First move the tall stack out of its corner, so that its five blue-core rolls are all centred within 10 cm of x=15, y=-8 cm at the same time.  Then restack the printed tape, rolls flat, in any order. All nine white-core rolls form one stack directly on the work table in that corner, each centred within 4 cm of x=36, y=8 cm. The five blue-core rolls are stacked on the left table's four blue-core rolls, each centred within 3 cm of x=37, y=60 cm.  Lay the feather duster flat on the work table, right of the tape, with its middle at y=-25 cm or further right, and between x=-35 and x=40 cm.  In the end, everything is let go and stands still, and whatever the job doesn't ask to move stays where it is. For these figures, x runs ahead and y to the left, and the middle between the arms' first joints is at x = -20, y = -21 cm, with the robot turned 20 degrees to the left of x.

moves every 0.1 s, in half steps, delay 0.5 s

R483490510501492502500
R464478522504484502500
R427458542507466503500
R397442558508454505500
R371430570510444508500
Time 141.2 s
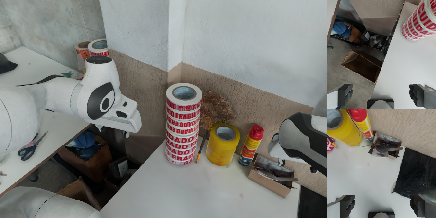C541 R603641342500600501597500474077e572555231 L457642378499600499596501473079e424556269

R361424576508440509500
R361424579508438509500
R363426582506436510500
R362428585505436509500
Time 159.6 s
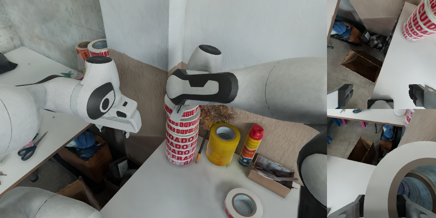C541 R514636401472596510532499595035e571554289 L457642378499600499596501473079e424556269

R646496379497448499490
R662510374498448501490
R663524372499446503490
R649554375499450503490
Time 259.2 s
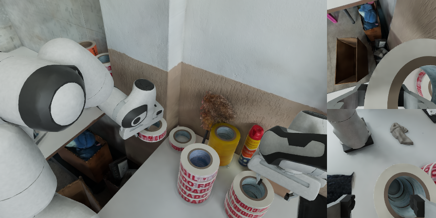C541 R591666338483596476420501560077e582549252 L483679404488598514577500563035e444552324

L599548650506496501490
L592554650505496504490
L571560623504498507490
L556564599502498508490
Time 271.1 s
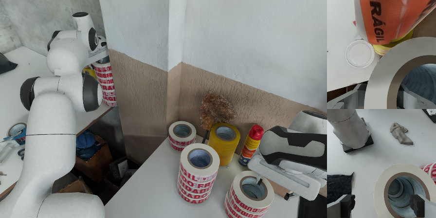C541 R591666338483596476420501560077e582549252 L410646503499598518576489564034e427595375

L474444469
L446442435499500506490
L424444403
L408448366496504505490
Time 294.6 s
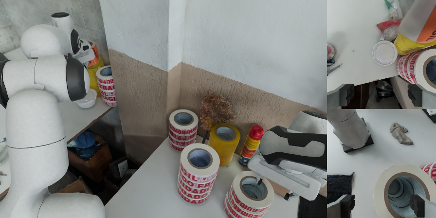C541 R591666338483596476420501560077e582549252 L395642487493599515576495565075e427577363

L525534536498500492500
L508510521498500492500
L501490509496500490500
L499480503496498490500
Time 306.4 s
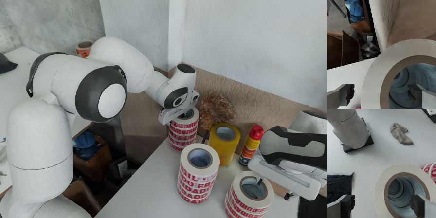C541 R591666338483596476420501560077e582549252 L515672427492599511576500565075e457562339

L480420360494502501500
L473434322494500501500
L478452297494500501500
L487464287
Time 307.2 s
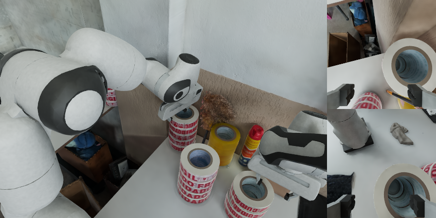C541 R591666338483596476420501560077e582549252 L516654410492599513577498564075e449553322

L525518358
L517512391
L505504436
L496500467
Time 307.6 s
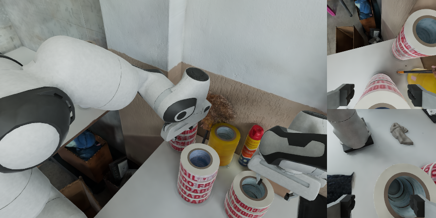C541 R591666338483596476420501560077e582549252 L520654380491599513577499563075e443549307

L492496486
L492496491
L492496491
L492496491
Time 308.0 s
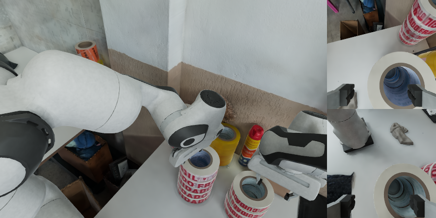C541 R591666338483596476420501560077e582549252 L525657362490599512577500563075e442549301

L493496493
L492496495
L496498498
hold
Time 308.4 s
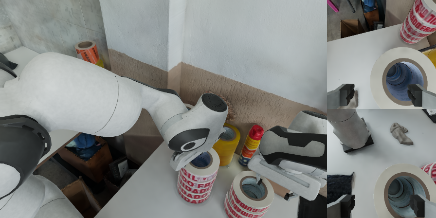C541 R591666338483596476420501560077e582549252 L525657361490599512577500564075e441549300

hold
hold
hold
hold
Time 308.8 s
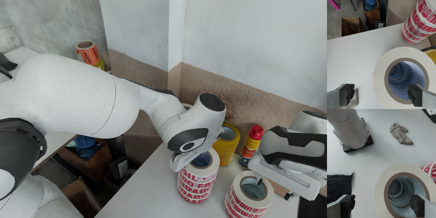C541 R591666338483596476420501560077e582549252 L525656360491599511576499565075e440549299

hold
hold
R502524499 L499524503
R503548501 L498548504
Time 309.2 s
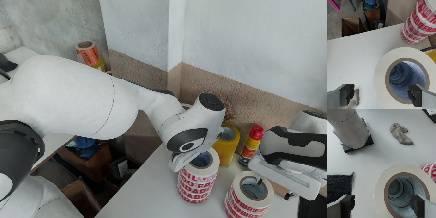C541 R591666338483596476420501560077e582549252 L524656360491599511577499564075e440549298

R503578501 L498578504
R502600499 L500598504
R501602497 L503600505
R499596498 L506594506
R499558498 L508556505
R498522501 L508522505
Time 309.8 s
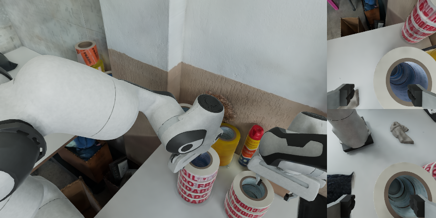C541 R591670338484596477420501560077e582549256 L524660360492599511577499564075e442549300

R499502503501500502460 L509502506506496501460
R499492506504500502460 L509494506506498501460
R499492506504500502460 L509494506506498501460
R498492504504500502460 L506496506507498503460
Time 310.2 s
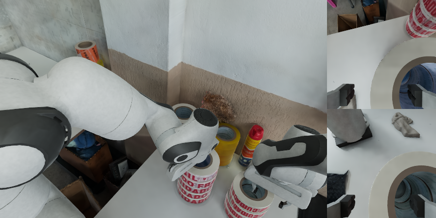C541 R591684337484595475420502560077e583549267 L523673360492599509577501563075e447550306

R499494503504500502468 L504496507507498503465
R499494503504500502468 L504496507507498503465
R498494504504498502468 L504496507504498502465
R498486504 L504474507
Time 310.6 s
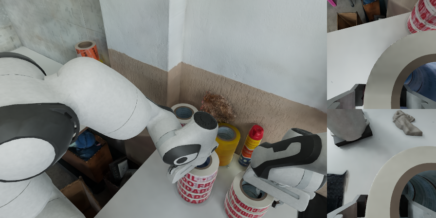C541 R591684337484595475420502560032e584549269 L523673360492599509577501564036e448550308

R498480504 L502452508
R499474503 L480436521
R500470500 L459424532
R501466497 L418418553
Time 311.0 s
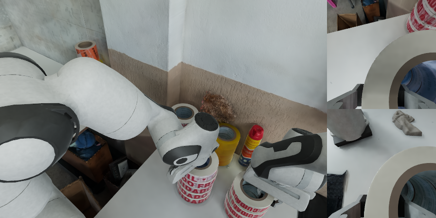C541 R591684337483595475420502560032e584549269 L523673360491599511577500564036e448550307

R500466496 L386414570500500496490
R500448496 L362416580
R500432496 L349418579
R484406505499514498490 L348426577
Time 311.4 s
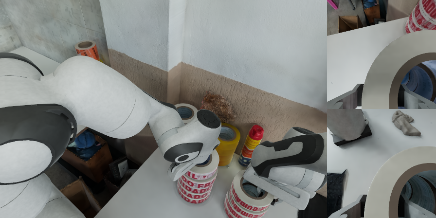C541 R591682338483596477420500560032e584549267 L521668363489599512576500565036e444549304

R471386513498528497490 L353432574499504494490
R436390530498542497490 L357444576499506494490
R405402544498550497490 L359454580499506494490
R371428561497556495490 L359468587500506496490
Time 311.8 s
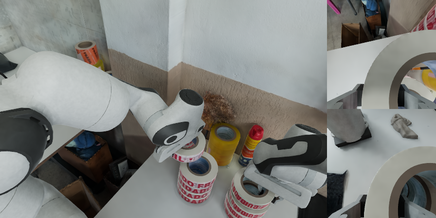C541 R590678338481595477420499559032e583549262 L506658376489599513575500566036e438549299

R351450571495560496490 L360476593501506497490
R343466580493562497490 L365480602501508497490
R344474589495564496490 L371484610502508496490
R344480598495566496490 L376488619502508496490
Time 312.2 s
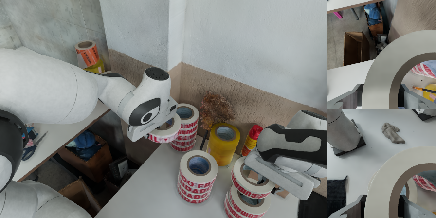C541 R584663342477595481430498572032e582549253 L484650391491599513575498567036e432549293

R345484603493566497490 L376492626502508496490
R345486610493566497490 L376496630502508496490
R346488616494564499490 L375496633502506496490
R348492627496560500490 L375496633502506496490
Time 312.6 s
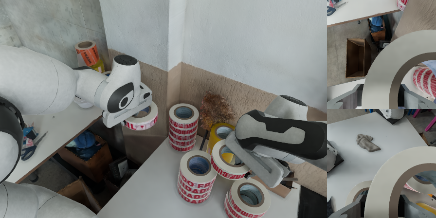C541 R561655352472595488454498589032e580549253 L461648404491599513574498567036e430549295

R349494633496556500490 L376496635501506494490
R354498641496554500490 L377496637501506494490
R360500650496552498490 L376496638503506493490
R395504661496548498490 L374496639503506493490
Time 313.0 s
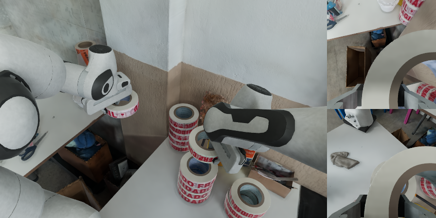C541 R538652365471596497484499599032e577549263 L440646420492599514575497566036e430549305

R425508668496546498490 L372494640501506494490
R480512670499538498490 L372494640501506494490
R523514667499530498490 L372492640500506496490
R553520655498524497490 L394492648500506496490
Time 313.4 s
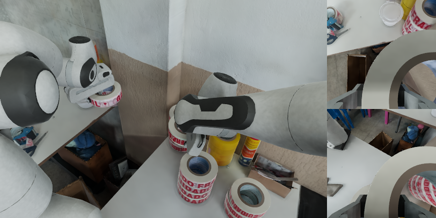C541 R517649381470595504512500599032e572551279 L420646436492599514575496566036e431551319

R568526644498520497490 L415494656500506496490
R558538613497514495490 L460494656501508494490
R542550584497510495490 L500496653501508494490
R521550553497504495490 L539498643501508494490
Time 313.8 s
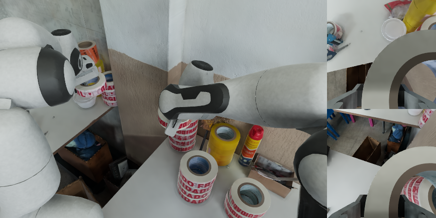C541 R511649405470595509531500595032e569558297 L396646455493599516575494566036e430558338

R509544534 L563496633501508494490
R503526524 L572494620501506494490
R504512518 L574492612503502493490
R503502517 L569494601503502493490
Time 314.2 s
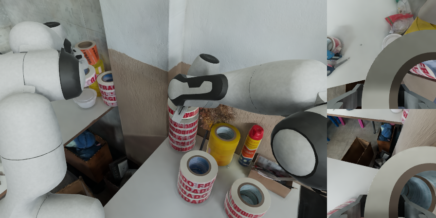C541 R519653419471595511538501592032e570563307 L387646471493599516574495567036e428567352

R505498516 L568496595503502493490
R504500514 L564504585
R506500513 L561512580
R505502511 L552514565
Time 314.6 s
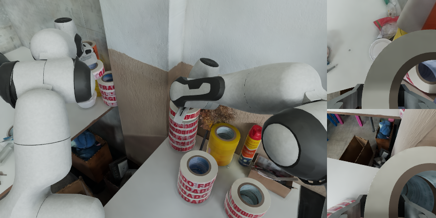C541 R520659421471595509538503592032e570566312 L396647487494599515576495565036e429578364

R502504508 L544514555
R500502504 L535506542
L529498532502502496490
L524490523503502493490
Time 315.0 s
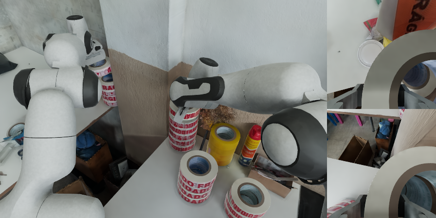C541 R520659422472596510538501593032e570567312 L404649497495599515576494565036e429588371

L518484517503502493490
L516482514503502493490
L515482512503502493490
L516484511503502493490
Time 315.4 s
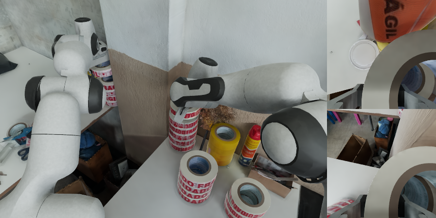C541 R521659423473596511538501592032e570568313 L408653502494599515576495565036e430597376

L513488510
L509492506
L502496503
hold
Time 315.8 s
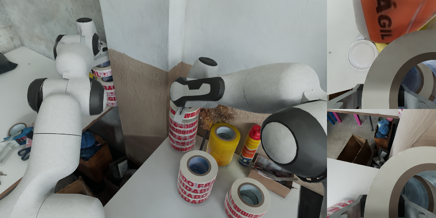C541 R520659423473596511539501592032e570568313 L408653503494599515576494565036e430599377

hold
hold
hold
hold
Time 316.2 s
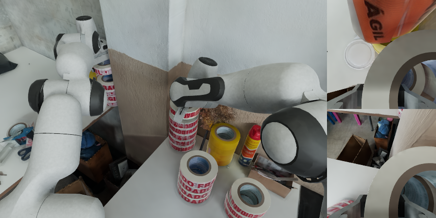C541 R520659423473596511539501592032e570568313 L410651504497599517576491565036e429600377

hold
hold
hold
hold
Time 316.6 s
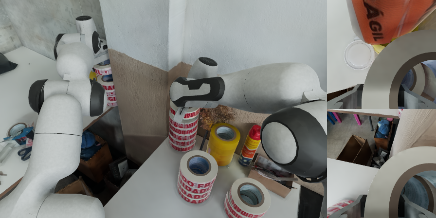C541 R520659423473596511539501592032e570568313 L410651505497599517576492565036e429600377

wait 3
L506526499
L511554498
L511570498
L507576500
R500512500 L504568502
R498524501 L499556503
R498534501 L499542503
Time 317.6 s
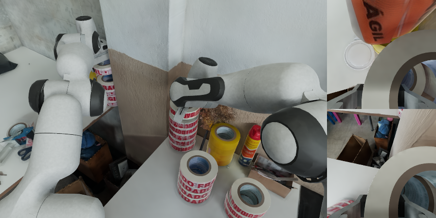C541 R520659423473596510539501592032e570568313 L410654504497599516576492564036e430601377

R498540501 L502534503
R499534506503502501540 L502522503504500500540
R496526509503502501540 L503514505504500500540
R496518509506500501540 L503510505504502500540
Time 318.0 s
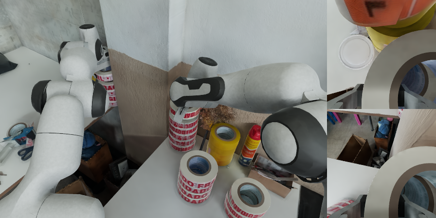C541 R520659423473596510538501592032e570568313 L411663504497599515576493564036e430602378

R495518508503500501523 L504512502503502501521
R497520507 L503514501
R497520507 L503514501
R496520505 L502514499
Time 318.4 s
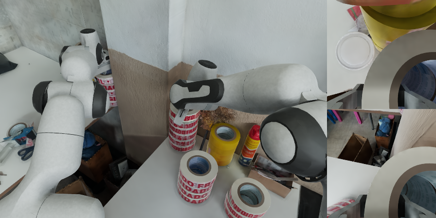C541 R520662422473596509539502592055e570568314 L411666504497599515576493565057e431603378

R496520505 L502514496
R497492502 L496486493
R497462502 L491456489
R496424498 L480422479
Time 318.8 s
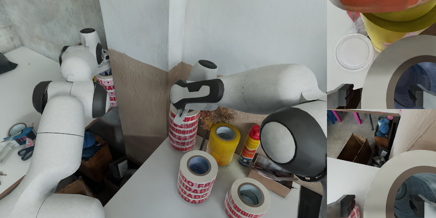C541 R520662423473596510539501592076e570568314 L411665505496599516576492564077e431603378

R496394493 L470400467
R490400461497492499500 L450410434
R485416434497484499500 L435430406493498500500
R480442388494472499500 L423450367491498501500
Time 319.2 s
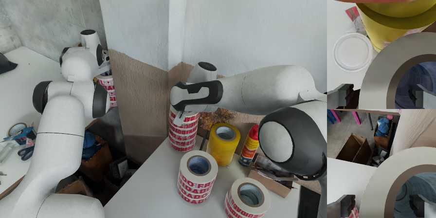C541 R520662424473596511539500592076e570568314 L411665505497598518577491564077e431600377

R478464349494462499500 L414462341492500502500
R504478324496456500500 L446470317493500504500
R531482314496454500500 L482474300495500503500
R582490325497456502500 L543484295
